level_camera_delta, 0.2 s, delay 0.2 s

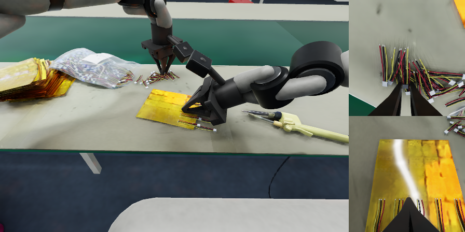R 33 288 304, -76 62 21, 27 -1 96, 0. L -30 286 479, 0 100 0, -75 0 -66, 10. Base. Camera 302, 1 72 70, 100 -1 0

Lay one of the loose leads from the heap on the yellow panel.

R500500500 L501499501500500499501 B500500500
